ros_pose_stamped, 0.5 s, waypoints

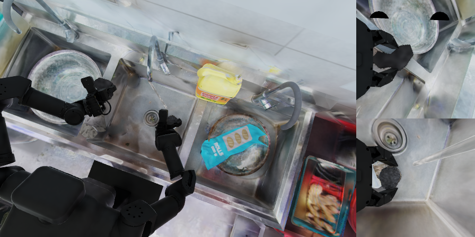R 461 -200 -228, 48 -7 -87, 19 -97 18, 81. L 470 202 11, 41 31 -86, 60 -80 0, 72. Camera 318 -288 1087, 12 4 -99, 34 -94 0
right_pose: {position: {x: 0.4609, y: -0.1996, z: -0.2281}, orientation: {x: 0.961, y: 0.115, z: 0.244, w: 0.064}}
right_gripper: {position: 0.0810}
left_pose: {position: {x: 0.4699, y: 0.2023, z: 0.0105}, orientation: {x: -0.914, y: -0.305, z: -0.254, w: 0.083}}
left_gripper: {position: 0.0721}

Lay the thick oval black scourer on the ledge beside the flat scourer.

right_pose: {position: {x: 0.4591, y: -0.2015, z: -0.2220}, orientation: {x: 0.961, y: 0.116, z: 0.241, w: 0.065}}
right_gripper: {position: 0.0572}
left_pose: {position: {x: 0.4693, y: 0.2027, z: 0.0125}, orientation: {x: -0.915, y: -0.304, z: -0.253, w: 0.083}}
left_gripper: {position: 0.0649}
